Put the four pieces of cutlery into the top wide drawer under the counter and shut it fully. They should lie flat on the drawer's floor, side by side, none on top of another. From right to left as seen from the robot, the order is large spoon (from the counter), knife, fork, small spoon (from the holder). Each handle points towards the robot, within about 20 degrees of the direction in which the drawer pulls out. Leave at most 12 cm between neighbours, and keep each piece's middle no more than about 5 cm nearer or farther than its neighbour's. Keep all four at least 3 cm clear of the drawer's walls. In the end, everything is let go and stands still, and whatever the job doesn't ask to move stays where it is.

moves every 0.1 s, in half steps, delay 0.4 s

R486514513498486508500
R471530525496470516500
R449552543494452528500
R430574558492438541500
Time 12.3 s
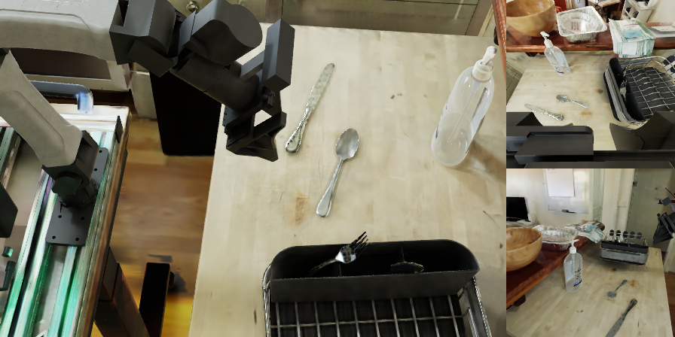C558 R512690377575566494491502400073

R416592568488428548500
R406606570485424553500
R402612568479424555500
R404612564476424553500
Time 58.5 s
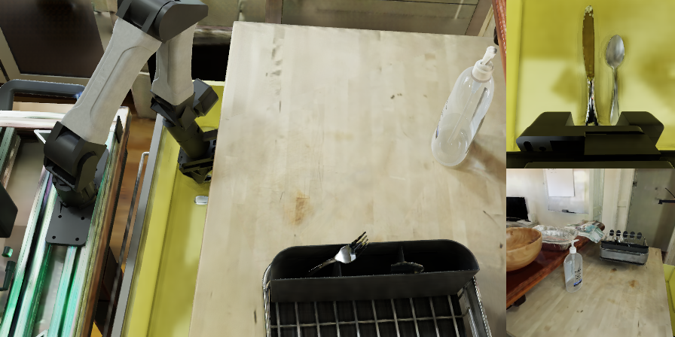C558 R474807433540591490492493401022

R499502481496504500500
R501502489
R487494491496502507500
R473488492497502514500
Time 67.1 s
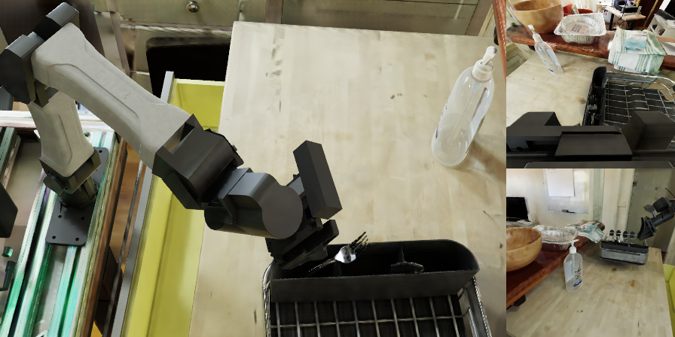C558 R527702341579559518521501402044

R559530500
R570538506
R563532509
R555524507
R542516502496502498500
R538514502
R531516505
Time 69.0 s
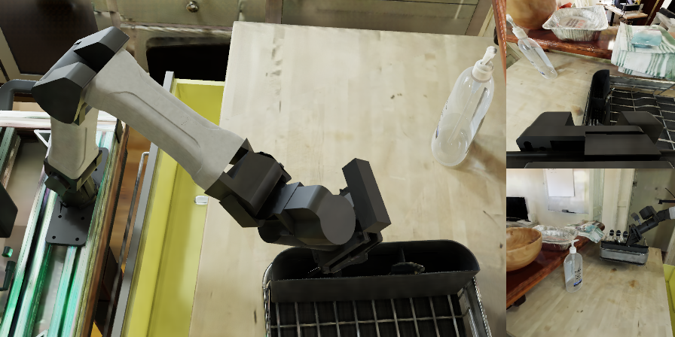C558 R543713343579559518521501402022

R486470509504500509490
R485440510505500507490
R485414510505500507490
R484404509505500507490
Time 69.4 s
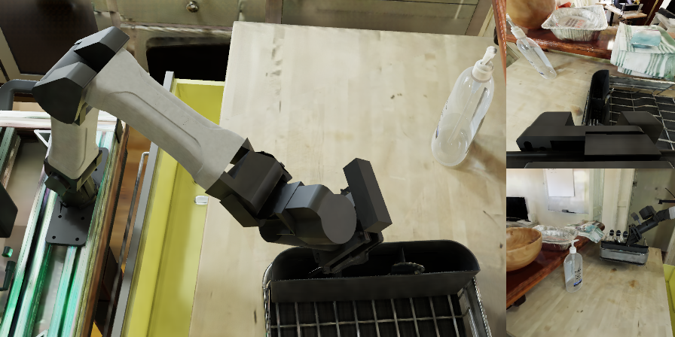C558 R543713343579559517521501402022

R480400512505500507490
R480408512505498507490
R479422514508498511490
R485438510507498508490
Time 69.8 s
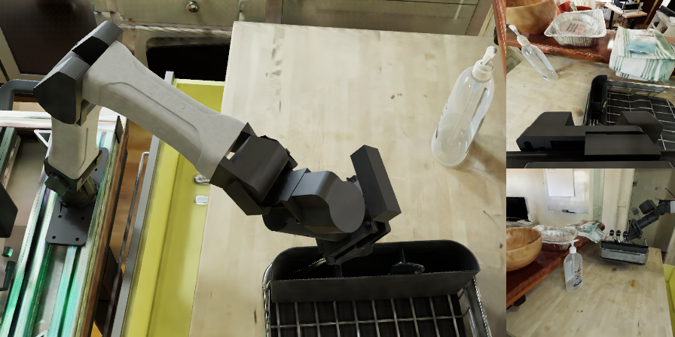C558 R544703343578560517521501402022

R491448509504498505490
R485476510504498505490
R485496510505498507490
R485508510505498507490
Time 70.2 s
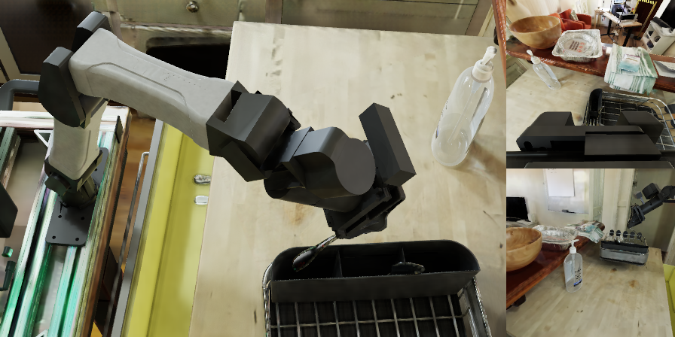C558 R545684342580558516521499402022

R488506509506498506490
R492502507
R492498507
R494496506
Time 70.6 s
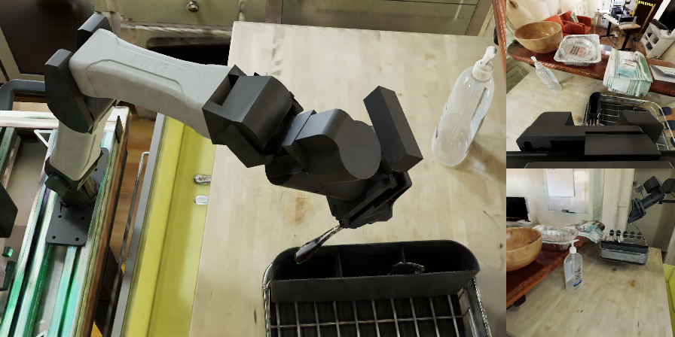C558 R545679342580558516521499402022

R495496504
R498494504
R498494504
R499494502
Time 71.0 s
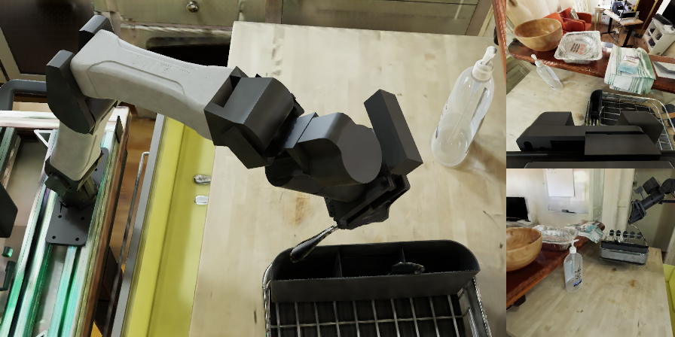C558 R544680342579559517521501402022

R500494500
R498494499
R498494499
R500496500
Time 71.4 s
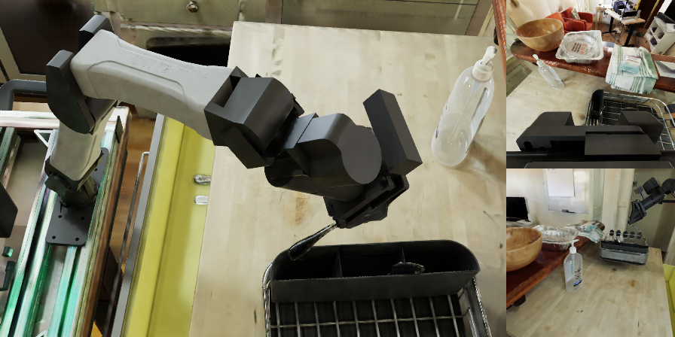C558 R544680343578559518521502402022

R500496500
R500496500
R498496499
R500496500
R500496500
R500496500
R489508517494496506490
R478522536492488514490
R466542568488478523490
R455560596485470533490
R450578614483466536490
R447588615482464538490
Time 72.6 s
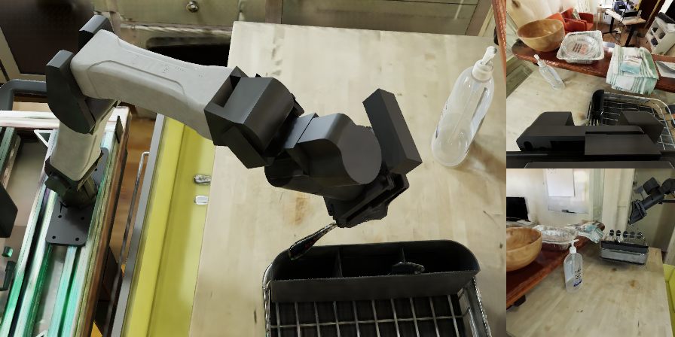C558 R544680344578560519522502403022

R445594611480464537490
R446592605477466533490
R447592603475466530490
R449588602474466527490
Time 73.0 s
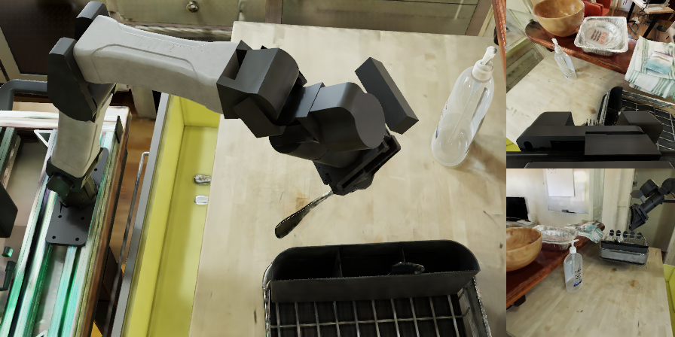C558 R540686360566569528538501408022

R452586601473466524490
R456586599472466522490
R457588597471468521490
R459590596470468518490
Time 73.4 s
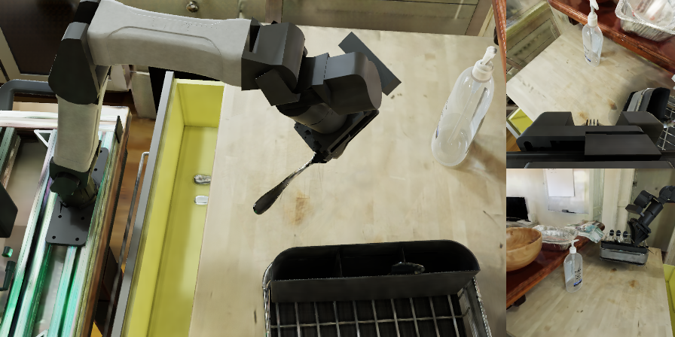C558 R532700381547581534557502418022

R462594595469468515490
R463604594470468518490
R461614593466468520490
R461618593466470520490
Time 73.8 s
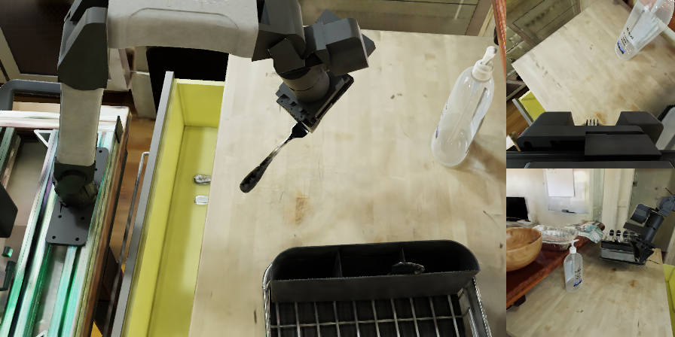C558 R524712401529590533573502431022

R460614595466470516490
R464608596468470512490
R479602573476478507490
R495596552483486502490
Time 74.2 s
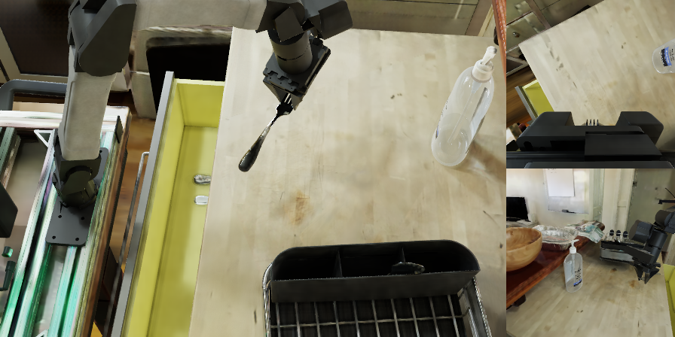C558 R518723421516595527586500449022

R506586519489494499490
R512580495490500497490
R503572486491502500490
R491572479488502505490
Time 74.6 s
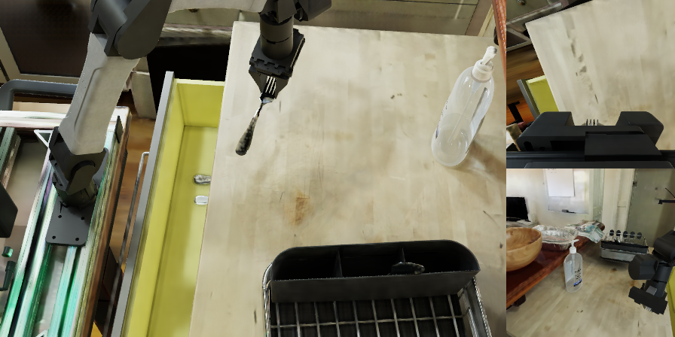C558 R510739438503598517594503466022

R489558478490502506490
R490546481490502506490
R492534482491502504522
R493532483491502504522
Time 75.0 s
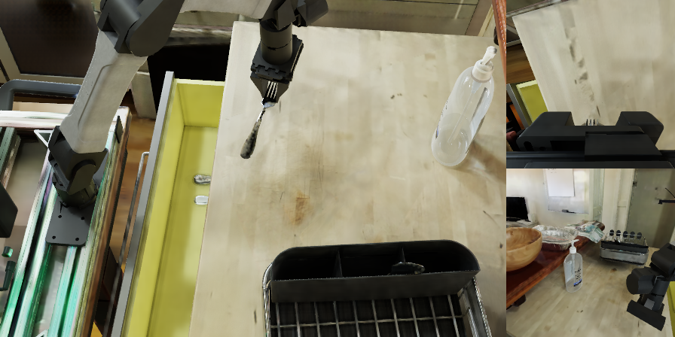C558 R511746441505598517595501468022

R492532482491502504521
R492532482491502504500
R489528483491502504500
R491520486494502503500
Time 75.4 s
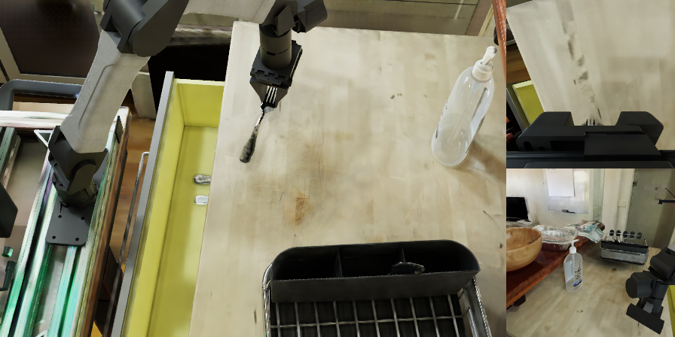C558 R511749441504599516595501468022

R498508492
R502480496503498499500
R500460496505498498500
R496450473512496495500
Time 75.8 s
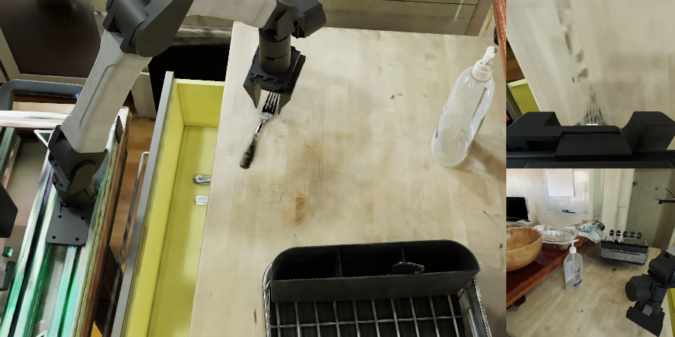C558 R510753439503599513594501467044

R491440450518494492500
R482440424522492489500
R481448417525490486500
R477462417526490485505
R472470417525488486505
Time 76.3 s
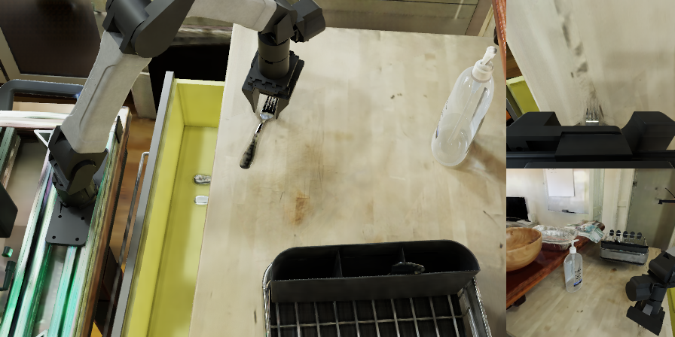C558 R509752436502599512594502466044

R475474420523488487506
R479472425524488486500
R487474443519490485500
R491476459516492488500
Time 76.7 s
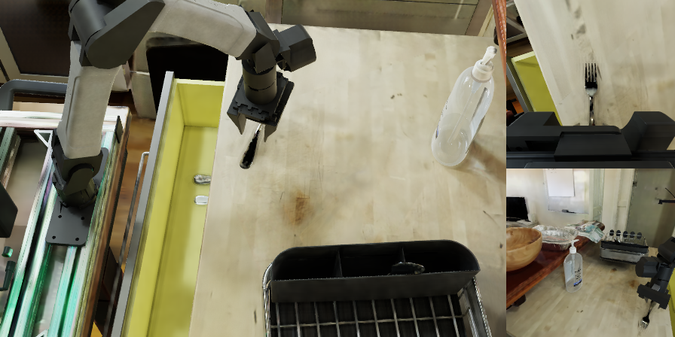C558 R502748418504598519593503464046

R499478488513492489500
R504480505512490491500
R506482514509490491500
R509482514508492493500
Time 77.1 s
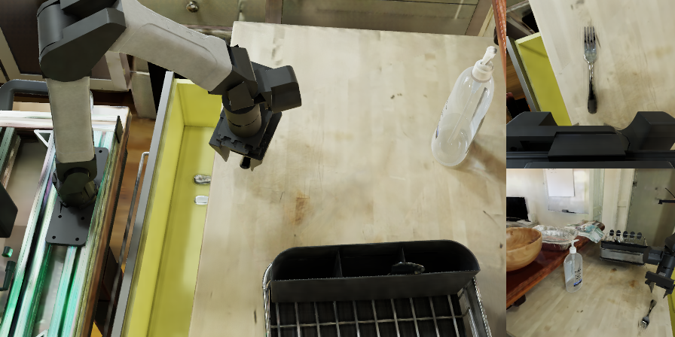C558 R497746402507596526593504463049

R507482513507494492500
R507482513507494492500
R506484510506496494500
R505488507505496496500
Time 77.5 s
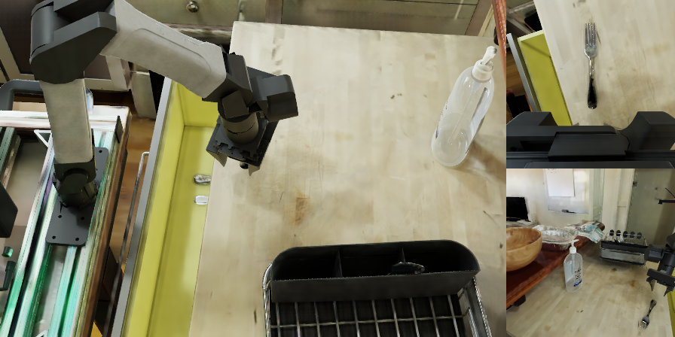C558 R496746400507596528593503464049

R502496505
hold
hold
hold
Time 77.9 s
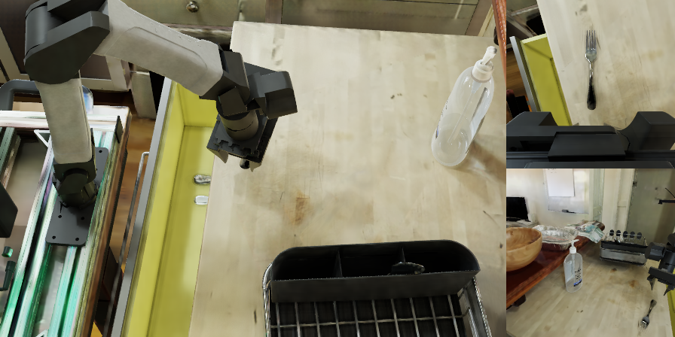C558 R497744401509595530594502466049

hold
R511506517500504500500
R520512534499506497500
R530522550
R534530559499504497500
R529538538
R521540516496504498500
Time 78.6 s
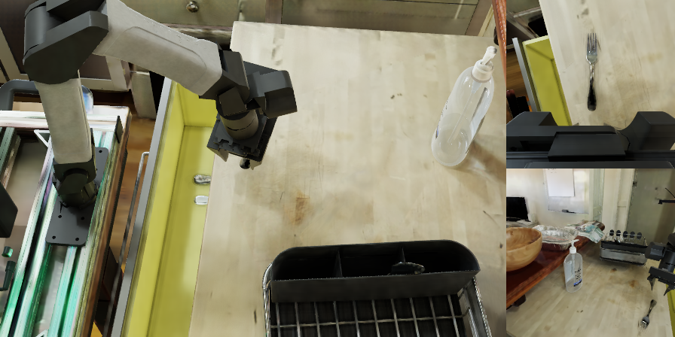C558 R497744402510594532594502467049

R512536499496506500500
R503534495495504502500
R494534490495506504500
R486536488494504506500
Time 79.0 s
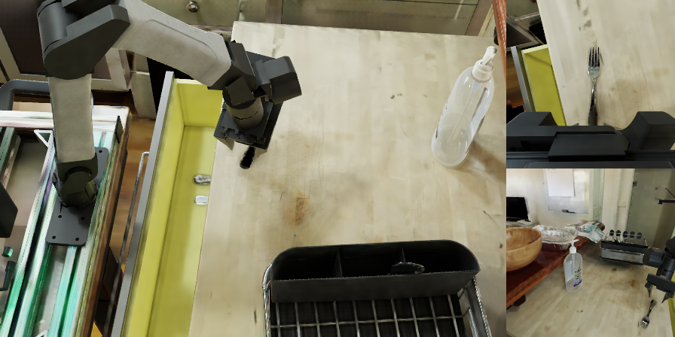C558 R500748411510594533595501469049

R486532488494504506500
R490528490494504506500
R493522492494504506500
R493520492495504504500
